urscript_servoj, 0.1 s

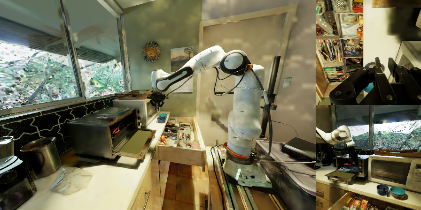R joints -5 -2 -6 -114 -15 122 78, 574 -165 238, 13 -25 -96, 99 14 10, 23. Camera 239 658 480, 36 -91 -23, -93 -36 -5
servoj([-0.0913, -0.0416, -0.1106, -1.9856, -0.2669, 2.1298, 1.3575])
rq_move(190)

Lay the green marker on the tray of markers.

servoj([-0.0630, 0.0792, -0.0820, -1.7861, -0.2532, 2.0428, 1.4022])
